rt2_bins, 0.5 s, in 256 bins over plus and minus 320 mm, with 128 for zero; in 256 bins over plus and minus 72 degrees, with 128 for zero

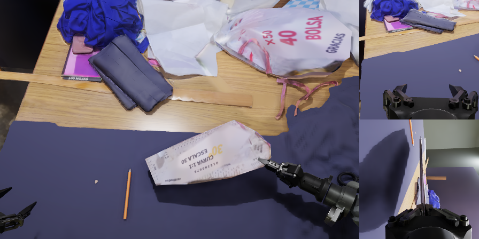R 456 -200 115, 43 88 -20, 8 18 98, 4. L 286 458 109, 74 -30 -60, -36 -93 2, 89. Camera 127 2 1003, 44 4 -90, 10 -99 0

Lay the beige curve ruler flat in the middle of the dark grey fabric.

0 111 128 117 125 131 150 255 128 128 128 128 128 128 0
